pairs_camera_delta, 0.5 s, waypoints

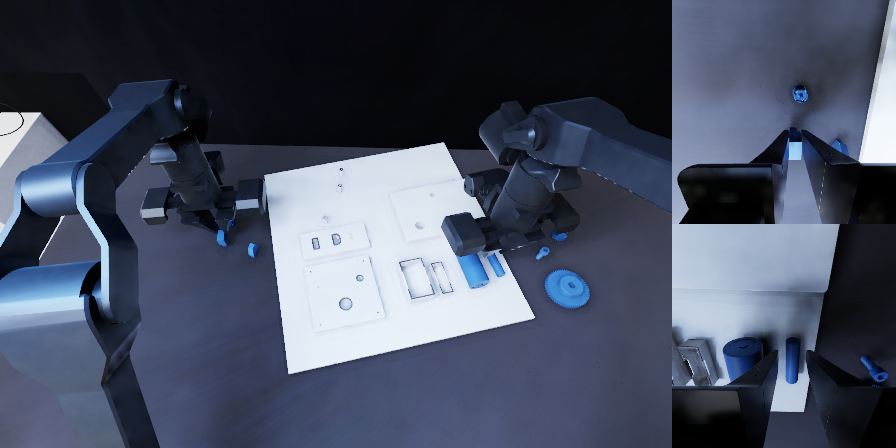R 259 43 558, 6 60 80, 97 -21 8, 25. L -202 8 594, 5 61 79, 100 -9 1, 9. Camera 538, -4 -53 -85

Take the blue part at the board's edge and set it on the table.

R: position x=+1 y=+5 z=+8 rotation rx=-0.1 ry=+0.1 rz=+0.1 grip=+1 | L: position x=+0 y=+6 z=+8 rotation rx=-0.1 ry=-0.1 rz=+0.1 grip=-6
